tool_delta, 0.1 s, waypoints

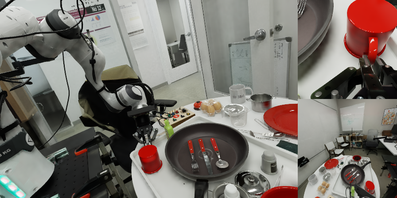R -135 467 615, 5 62 -78, -99 -5 -10, 13. Camera 510, -10 35 93, 96 28 0

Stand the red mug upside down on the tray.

R501492492504500505487
